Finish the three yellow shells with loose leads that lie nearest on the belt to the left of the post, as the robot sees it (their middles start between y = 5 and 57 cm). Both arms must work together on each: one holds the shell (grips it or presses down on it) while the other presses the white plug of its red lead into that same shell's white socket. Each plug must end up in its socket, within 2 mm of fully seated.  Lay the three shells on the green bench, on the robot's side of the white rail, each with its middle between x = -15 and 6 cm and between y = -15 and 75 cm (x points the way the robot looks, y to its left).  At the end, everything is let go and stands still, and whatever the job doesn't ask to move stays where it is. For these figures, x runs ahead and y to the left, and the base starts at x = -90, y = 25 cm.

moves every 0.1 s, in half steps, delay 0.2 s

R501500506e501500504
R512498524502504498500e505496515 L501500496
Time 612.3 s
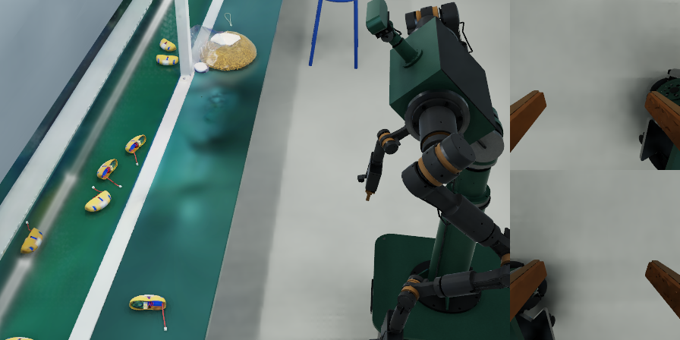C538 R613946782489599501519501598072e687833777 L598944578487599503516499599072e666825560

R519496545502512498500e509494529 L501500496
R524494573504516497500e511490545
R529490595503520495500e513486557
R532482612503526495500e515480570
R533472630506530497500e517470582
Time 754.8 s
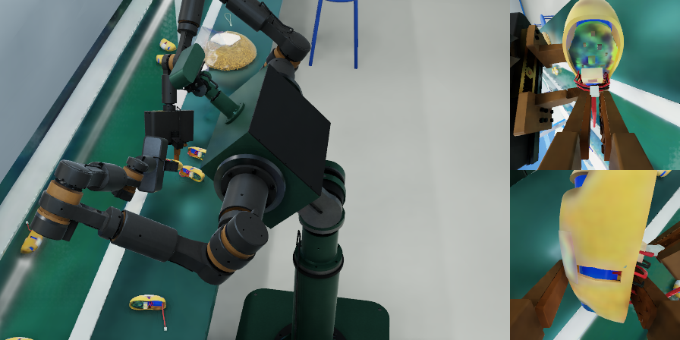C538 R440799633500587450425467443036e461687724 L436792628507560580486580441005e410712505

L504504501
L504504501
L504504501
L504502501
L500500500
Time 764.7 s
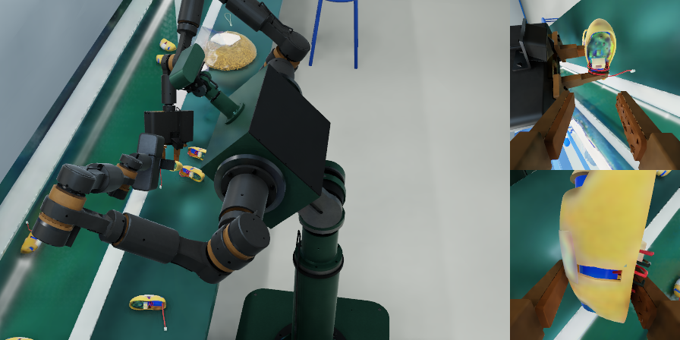C538 R440799633500587450425467443036e461687724 L435785620509560579484579442033e415707494

R502502498500498500500 L490506489501512508500
R504504497500496500500 L492514489502522514500
R504504497500494500500 L493520493504526515500
R505504495500494500500 L498524500505530517500
R505504495500494500500 L498524502503530518500
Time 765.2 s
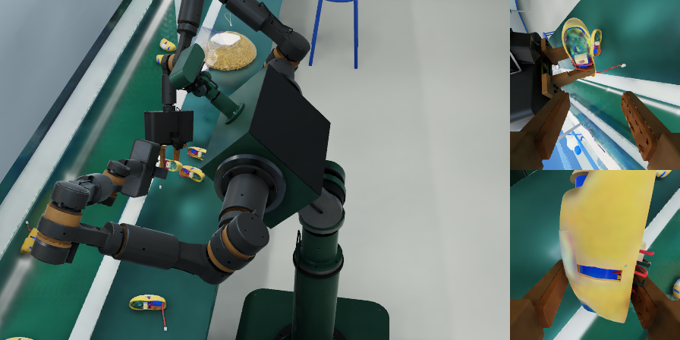C538 R440799632500586450426467442036e460688724 L432787616515560578469578446036e413712488

R505504495500494500500 L498524502503530518500
R505504495498494500500 L498524502503530518500
R503504495500494500500 L500524502503530518500
R503506495500494500500 L501524504503532520500
R503506495 L501524504503532520500
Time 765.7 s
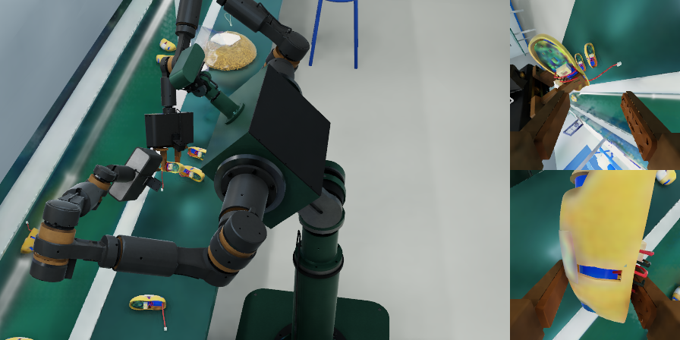C538 R441800631503586450429466438036e458690725 L432793616527562574442572462036e408723489

R505504495500494500500 L500524502503530518500
R505504495500492500500 L498524502503530518500
R505504495 L501524504503532518500
R505504495500496500500 L503524504505532517500
R505504495500494500500 L503522506505530519500
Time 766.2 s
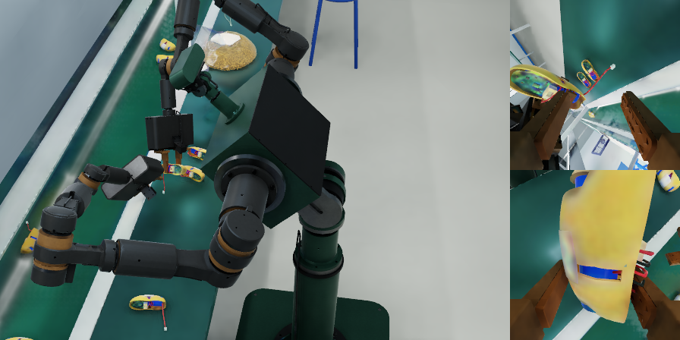C538 R442801630505586450432466435036e456692725 L432799616536565566421560485036e404731493

R505504495500492500500 L503522506503530520500
R505504495500494500500 L505522507503532518500
R505504495500494500500 L507522509503532518500
R506506497500494500500 L507522509503532520500
R503504495500494500500 L507522509503532520500
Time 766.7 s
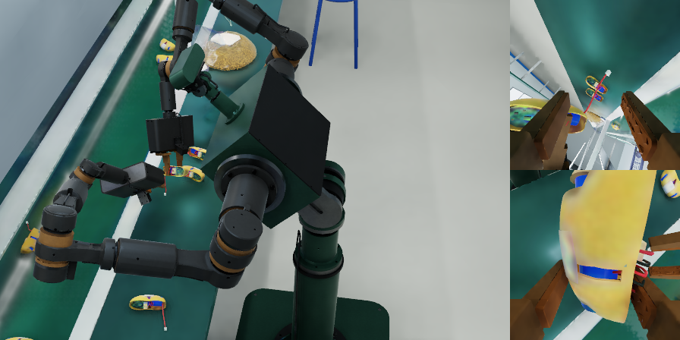C538 R443802629508586450435466432036e454693724 L433805617543570557411544512036e402735501

R503504495 L509522509503530520500
R505504495500494500500 L509520509503530518500
R504502497 L505510505502518510500
R503502495 L503510506502516510500
R503504495500496500500 L505514505502522514500
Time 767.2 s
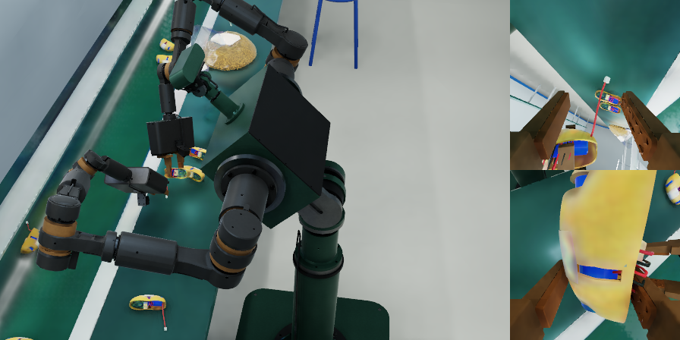C538 R444803628510586451439466429036e453695724 L435811619545576547412528538036e402737510

R504502497 L507514507502520512500
R504502497498496500500 L505512505502518510500
R504502497 L505512505502518510500
R502502498500498500500 L505512505502516510500
R502502498500496500500 L505510503502514510500
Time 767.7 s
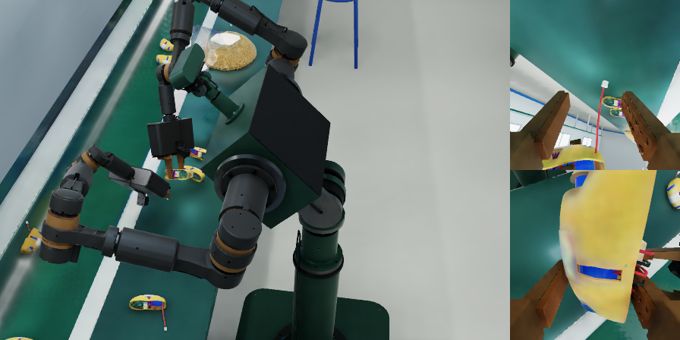C538 R445804628511586451441466427036e451696724 L436814620544580540418518554036e402738515

R502502498 L503508504501512508500
R502502498 L503508504501512506500
R502502498500498502500 L503506504501512508500
L503506504501510506500
R504502497 L502506502501508506500
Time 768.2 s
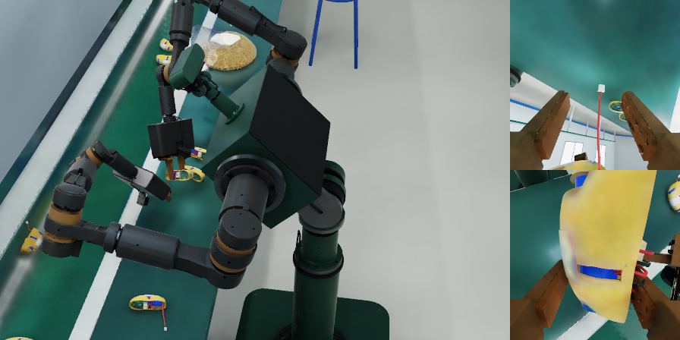C538 R445804627512586451442466426036e451697724 L436817621543583536424511564036e403738520

R502502498500498500500 L502506502501508506500
L502504502501506504500
L502504502500506502500
L502504502501506504500
R502500500500498500500 L503504504501506504500
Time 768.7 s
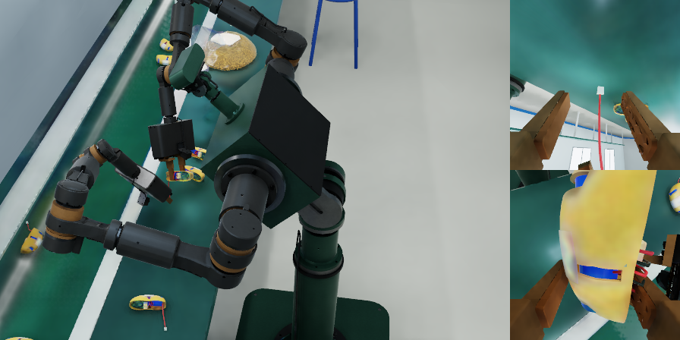C538 R446805627512586451443466425036e451697723 L437818621541585533428508569036e403737522

R502502500 L500504502501506504500
L502504502501506504500
R502500500500498500500 L502504502501508504500
R502500500 L502504502501508504500
R502502498 L500504502501506504500
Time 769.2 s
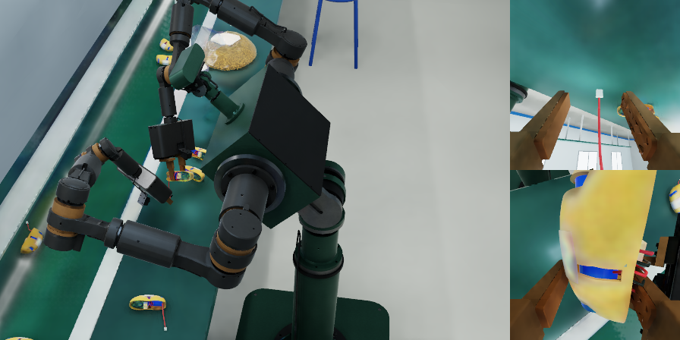C538 R446805627513586451444466425036e450697723 L437819622540586532432505573036e403737524

R502502498500498500500 L502504502501506504500
L502504502501506504500
hold
hold
hold
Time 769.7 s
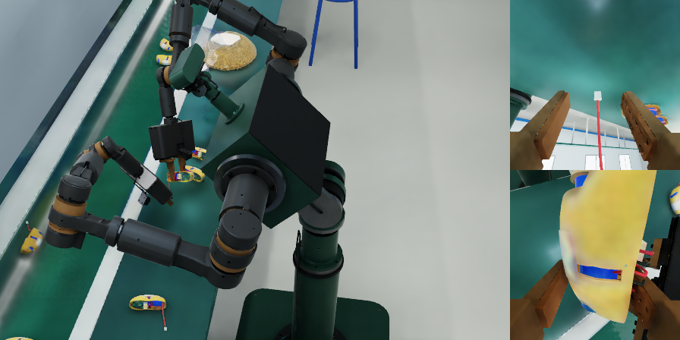C538 R446805627513586451445465424036e450698723 L438820622539587530436502577036e404737526

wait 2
L503500504500500500494
L503502506500500498494
L503502506500500498487
L505502503500500500488
L505502503500500500494
L503502504
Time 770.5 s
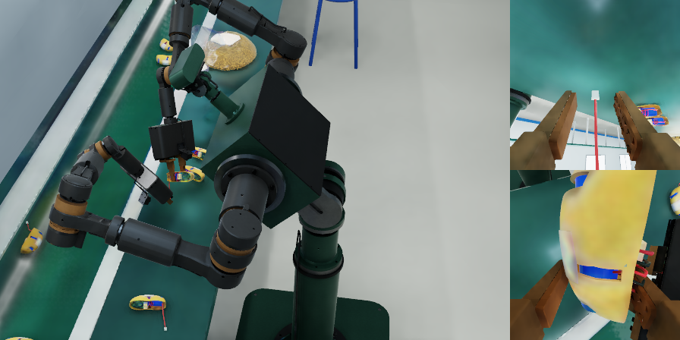C538 R446805627513586451445465424036e450698723 L438820623539587530437502577024e404738527

L503502504500498498500
L505500503
L505502503
L503502504
L503502504
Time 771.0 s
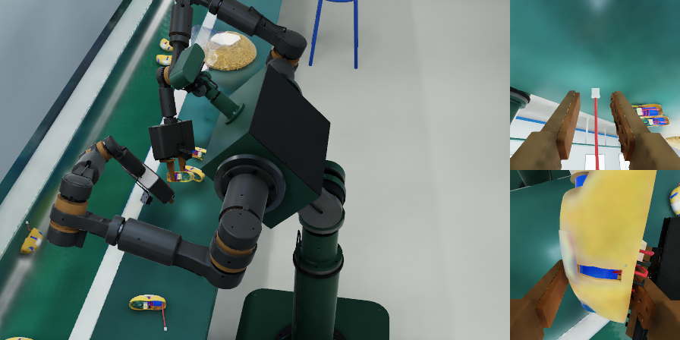C538 R446805627513586451445465424036e450698723 L439821624540587530436503577021e404738527

L503502504498500498500
L505500503
L503500504
L502500502
hold
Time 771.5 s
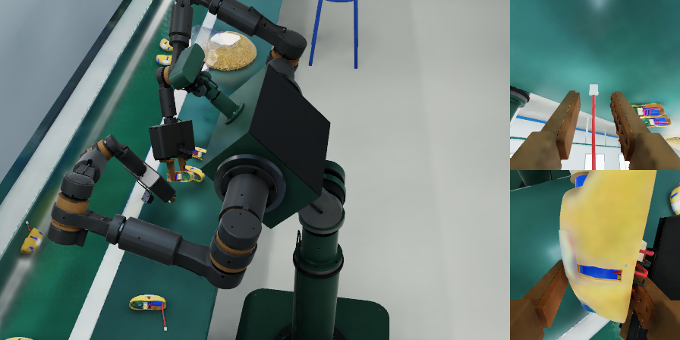C538 R446805627513586451445465424036e450698723 L440821625540587529436504577021e404738529

hold
hold
hold
L500502502
L502504502
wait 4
L500500500500500500495
L500500500500500500495
L500500500500500500495
L500500500500500500495
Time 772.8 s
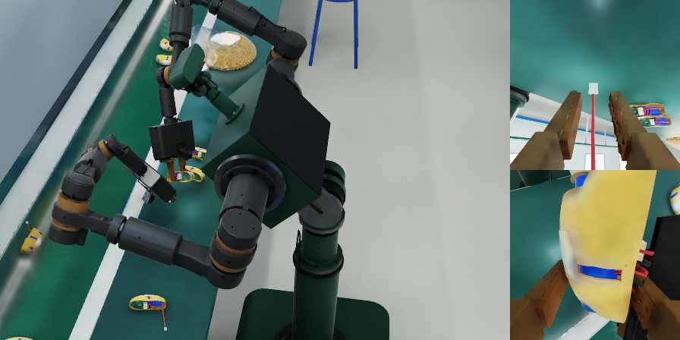C538 R446805627513586451445465424036e450698723 L440821625541587529436504577018e404738529

L500500500500500500495
L500500500500500500495
L500500500500500500495
L500500500500500500495
L500500500500500500495
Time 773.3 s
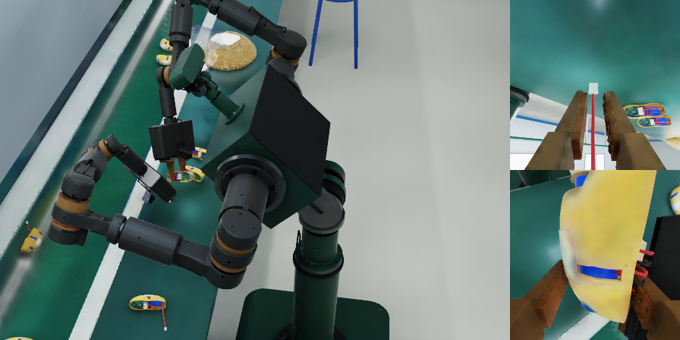C538 R446805627513586451445465424036e450698723 L440821625541587529436504577009e404739529

L500500500500500500495
hold
hold
L500500500500500500508
hold
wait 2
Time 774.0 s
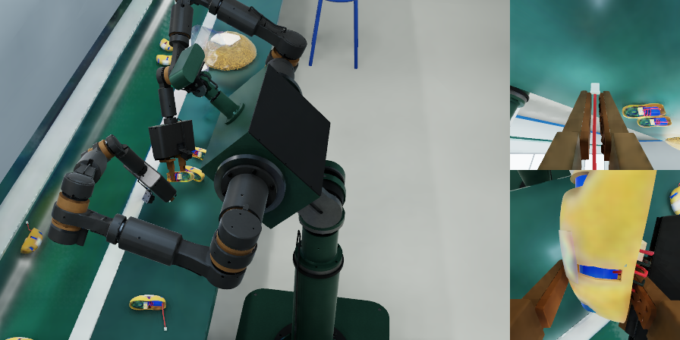C538 R446805626513586451445465424036e450698723 L440821625541587529436504577005e404739529

hold
R498498502 L496492499500486490500
R497496505500504500500 L491482495499472482500
R495496505500506500500 L491480493499468480500
R494496503500506500500 L491480493499470480500
R494496503500506500500 L491480493499470480500
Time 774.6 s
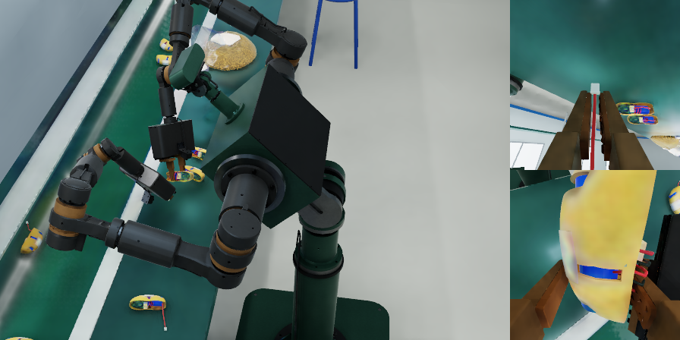C538 R446805627513586451444465424036e450698723 L439819625544583535427510568005e403740525

R495496505502506500500 L489480494499468480500
R497496505 L491480493499468480500
R497496505500504500500 L491480493499468480500
R495496505500506500500 L491482493499470480500
R495496505500506500500 L491482493499470480500
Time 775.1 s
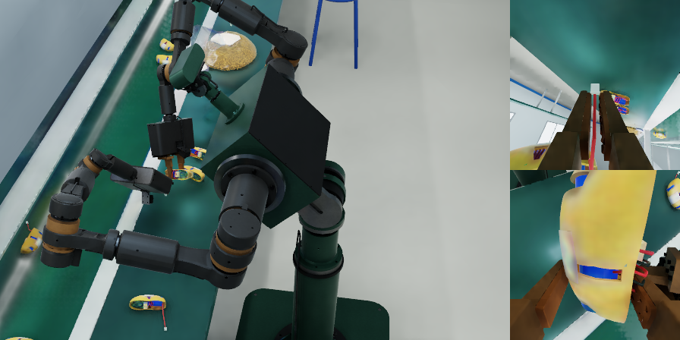C538 R445804628511586451441466427036e452696724 L437813624546575547414526543005e401741514

R494496503500506500500 L491480493499468480500
R497496505500506500500 L493480495497468480500
R497496505500506500500 L493480497497470480500
R495498505500506500500 L493480497497470480500
R495496505500506500500 L493482497497468480500
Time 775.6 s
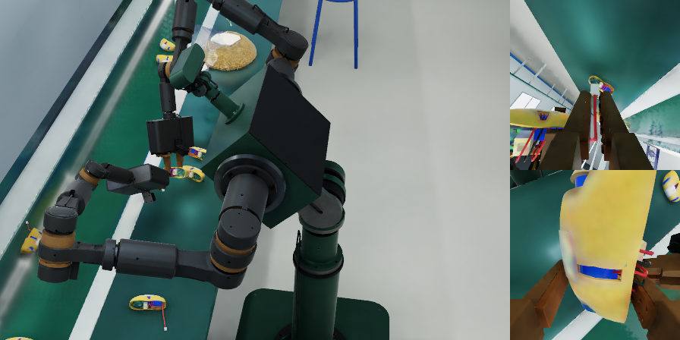C538 R444803629508586450437466430036e454694724 L435808623544567560412544516005e401741504

R495496505 L493482497497470480500
R494496503500504500500 L493480497497470480500
R496496503500506500500 L494480499497470480500
R497496505500506500500 L494480499497470480500
R495496505500506500500 L496482499495468481500
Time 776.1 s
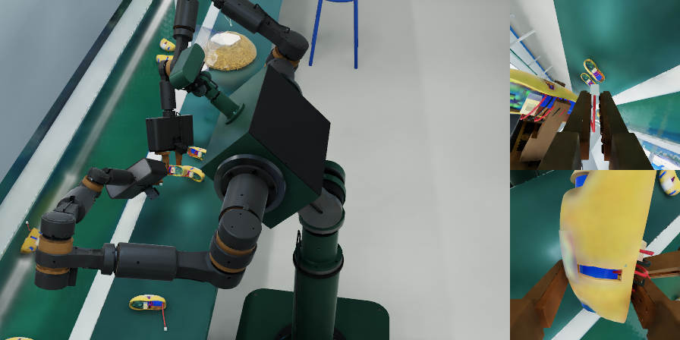C538 R442802630506586450434466433036e456692724 L434803623538561570421561489005e402738498

R495496505500506500500 L498482500495468481500
R497496505500506500500 L498480502495470481500
R496498503 L500488502496484490500
R496498503 L502490502497486492500
R498498502502504500500 L503488504496480486500
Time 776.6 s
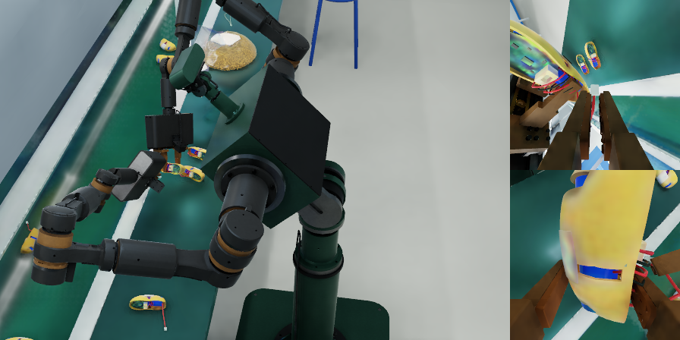C538 R441801631503586450430466437036e458690724 L433798623528558576439572467005e404731495

R498498502 L503488504498482488500
R496498503500502500500 L503488504498482490500
R496498503500504500500 L503490504496482488500
R498498502 L503490504496486490500
R498498502 L502492502497488492500
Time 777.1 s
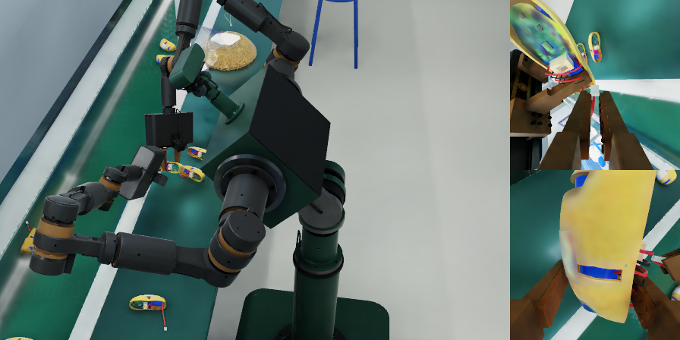C538 R441800631502587450429466439036e459689724 L433795624520558579454577456005e406725496

R498498502500502500500 L502492502497488492500
L503492504497488492500
R498498502500502500500 L503492504499490494500
L502494502499490496500
R498500500500502500500 L500496502497490494500
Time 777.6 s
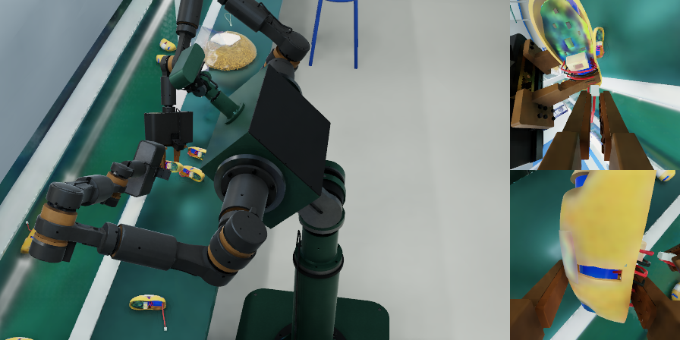C538 R440800632501587450428466440036e459688724 L433793625516558580466579449005e408719498

R498500500 L502496502497494494500
R498500502500502500500 L500496502500496498500
L500496500500494498500
R498498500 L502496500499494496500
R498498500500502498500 L502496502499494494500
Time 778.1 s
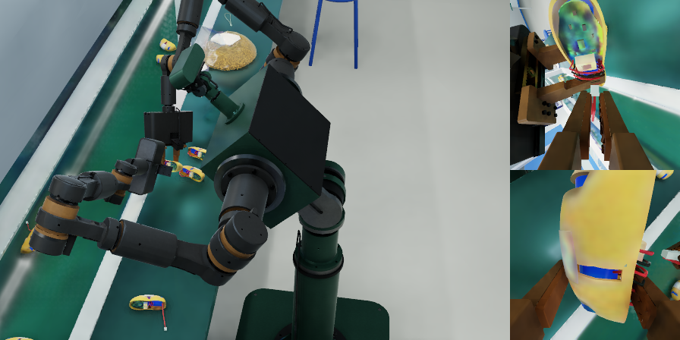C538 R440799632500587450427466441036e460688724 L434791626512559580473579446005e409716499

L500496502499492494500
L500496502497492496500
R498498502500502500500 L502496502497494496500
L502496502499494496500
L500496502499494496500
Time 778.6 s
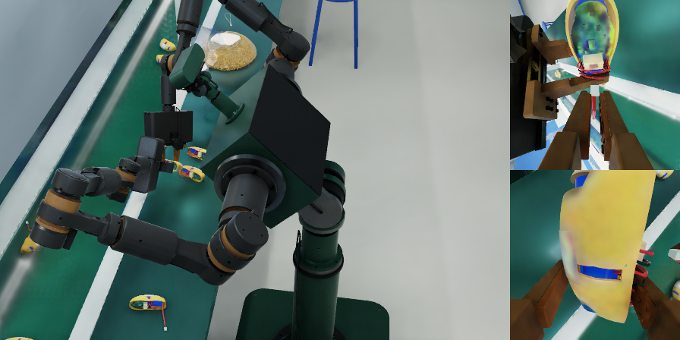C538 R440799632500587450426466441036e460688724 L434790626510559580481580443005e410713500

R498500502500502500500 L500496502499494496500
hold
hold
hold
hold
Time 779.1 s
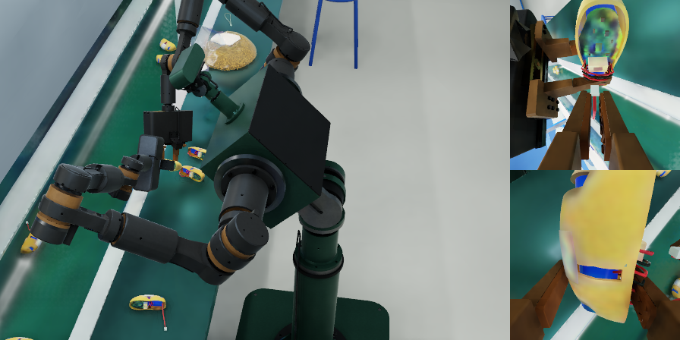C538 R439799633500587450426466442036e460688724 L434790627508560580486580442005e411712501

hold
L502500500
L502502500502500498500
L502504502503500495500
L504506501503500495500
L504504501506500497500
L502504500506502497500
L502506500503502495500
hold
